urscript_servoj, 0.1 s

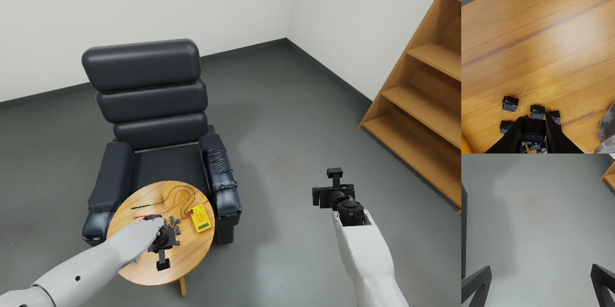R joints 7 -8 -1 97 1 -39 -1, 589 -299 284, 78 -11 -62, 0 -99 17, 89. L joints 20 45 -59 -74 -71 -35 45, 443 317 77, 0 1 -100, -27 96 1, 20. Torso joints -205. Base. Camera 160 60 1022, 63 0 -78, 0 -100 0
servoj([0.1140, -0.1476, -0.0103, 1.6910, 0.0142, -0.6861, -0.0133]) # right
rq_move(2) # right
servoj([0.3440, 0.7849, -1.0353, -1.2960, -1.2384, -0.6191, 0.7915]) # left
rq_move(199) # left
set_torso([-0.205])
set_base([0.000, 0.000, 0.0000])

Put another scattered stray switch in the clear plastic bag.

servoj([0.3440, 0.7848, -1.0353, -1.2960, -1.2384, -0.6257, 0.7915]) # left
rq_move(246) # left
set_base([0.000, 0.000, 0.0002])
